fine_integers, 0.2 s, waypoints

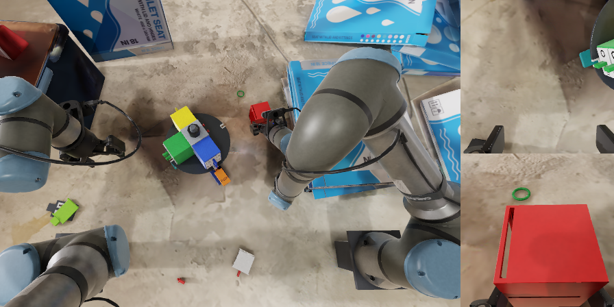R 532 -146 49, 68 19 -71, 26 -97 -1, 76. L 282 355 291, -5 -9 -99, 25 -97 8, 87. Camera 75 7 945, 33 -1 -94, -1 -100 1
53227,-14642,4940,-27849,-3578,-11484,7649,28199,35549,29093,30288,3793,-955,8691

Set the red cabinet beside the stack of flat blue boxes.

53250,-14653,4944,-27838,-3569,-11501,8750,28202,35530,29064,30293,3795,-955,8755
